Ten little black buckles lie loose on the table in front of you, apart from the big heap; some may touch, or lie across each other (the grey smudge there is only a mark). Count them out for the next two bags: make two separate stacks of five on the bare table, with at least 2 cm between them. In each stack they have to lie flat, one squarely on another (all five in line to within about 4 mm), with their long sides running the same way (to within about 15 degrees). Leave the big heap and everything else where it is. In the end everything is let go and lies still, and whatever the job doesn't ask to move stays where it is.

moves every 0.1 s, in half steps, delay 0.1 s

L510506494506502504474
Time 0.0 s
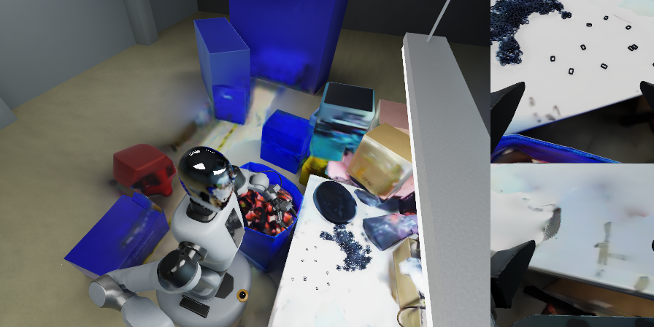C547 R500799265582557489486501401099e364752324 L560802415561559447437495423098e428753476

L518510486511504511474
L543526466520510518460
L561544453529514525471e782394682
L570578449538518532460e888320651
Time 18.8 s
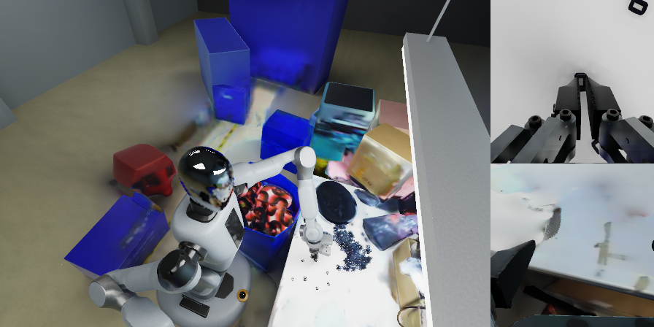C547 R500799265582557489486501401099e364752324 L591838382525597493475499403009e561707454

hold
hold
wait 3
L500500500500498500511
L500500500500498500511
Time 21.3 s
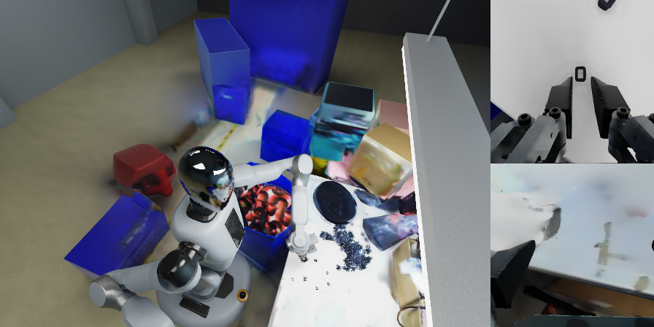C547 R500799265582557489486501401099e364752324 L573837382524597508534499406019e560722454

hold
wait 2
L501508502
L503516503500502500500
L503518503e491524510
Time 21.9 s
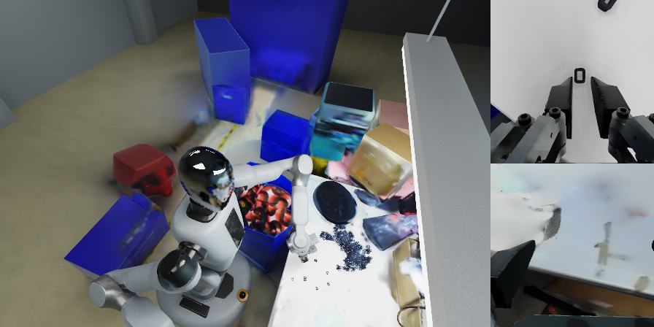C547 R500799265582557489486501401099e364752324 L573837382524597508534500406019e560722454

L503518503e490528513
L501512504
L503506503
L503504503
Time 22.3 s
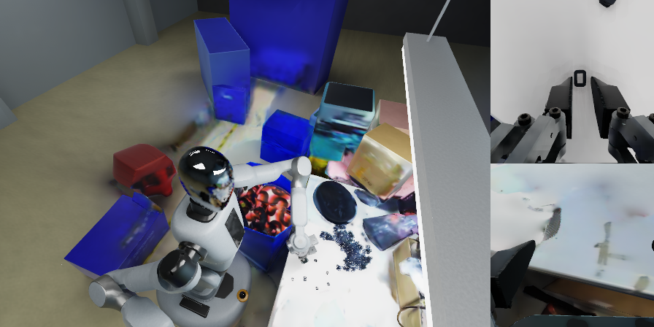C547 R500799265582557489486501401099e364752324 L573840382524597508533500406019e559727455

L503504503
L501504504499500498488
L501504504499500498488e495510509
L500502504500500500492
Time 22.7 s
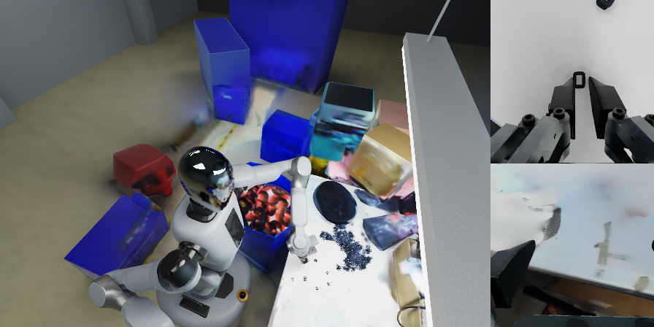C547 R500799265582557489486501401099e364752324 L574841381525597507533499406012e559727455

L497502503
L497502503
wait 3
L499494503
L499486503
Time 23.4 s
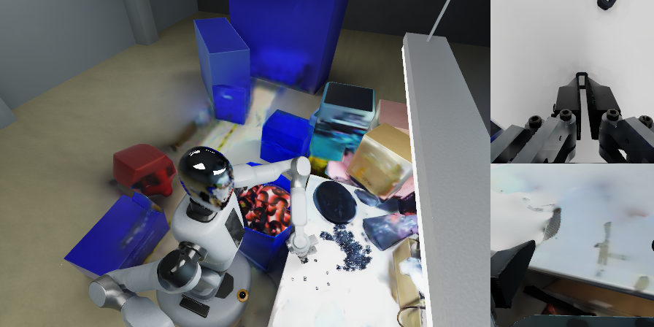C547 R500799265582557489486501401099e364752324 L573841382525597507533499406009e559727456

L510470498500510500500
L524458495499522498500
L542466497499540498500
L551480497497554499500e484484536
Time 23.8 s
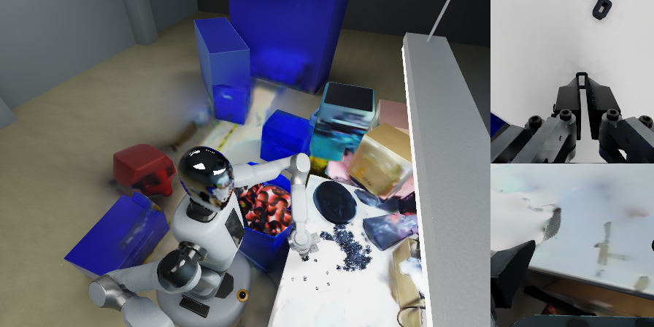C547 R500799265582557489486501401099e364752324 L575836382525597505521500402009e558724459

L557492503499556498500e482492537
L559498503499554498500
L545500500499540498500
L536498505499526498500
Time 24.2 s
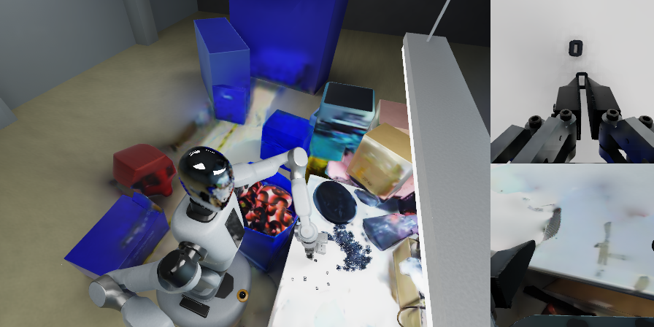C547 R500799265582557489486501401099e364752324 L585835383524597494481499402009e555721465

L519498499499514498500
L513496501
L505496496
L505496496
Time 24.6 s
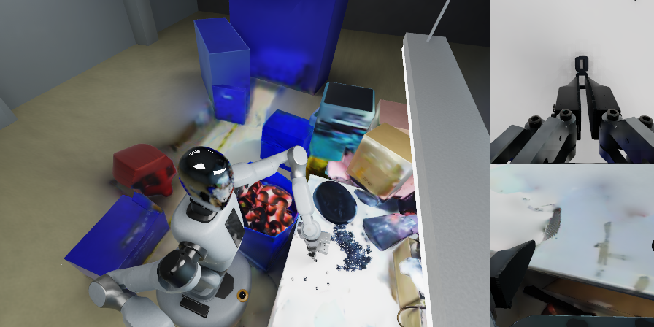C547 R500799265582557489486501401099e364752324 L588835384524597492472499404009e554720466

L505496496
L505496496
L505496496
L503496497
L503496497
L501498497
hold
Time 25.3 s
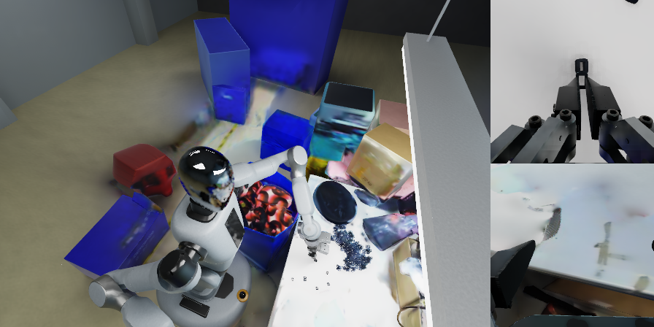C547 R500799265582557489486501401099e364752324 L588835383525597492472499404009e555720466

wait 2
L507506497
L515512494500496500500
L514516497
L509518501
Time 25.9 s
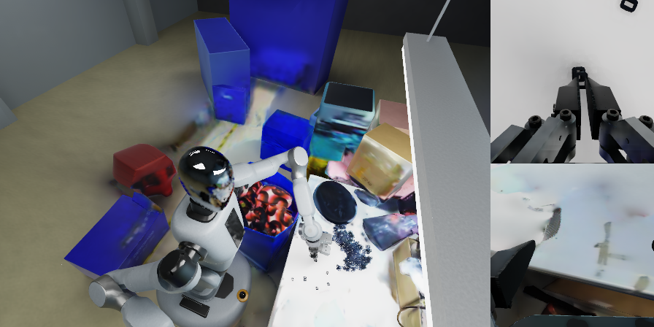C547 R500799265582557489486501401099e364752324 L590836382525596492473499404009e555721465

L503512503
L501508504
L499506503
L499506503
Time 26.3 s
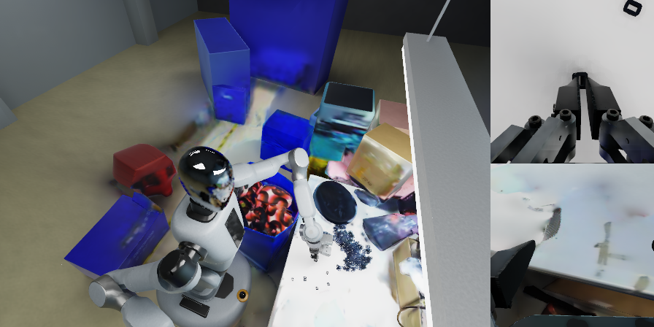C547 R500799265582557489486501401099e364752324 L591837382525596492474499403009e556721464

L499504503
L499504503
L499504503
hold
hold
hold
hold
L498500501
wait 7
L501500502500500500515
L501500502500500500515
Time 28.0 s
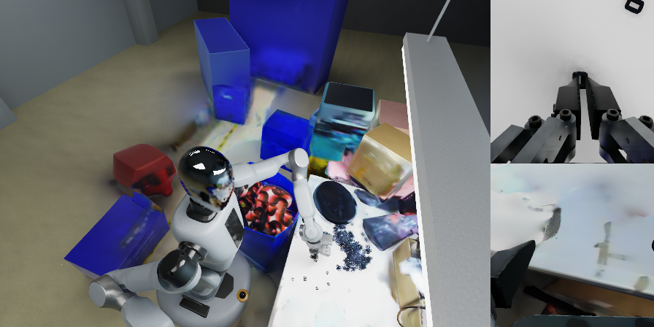C547 R500799265582557489486501401099e364752324 L591838382525597492474499403010e556722464

L501500502500500500511
hold
hold
hold
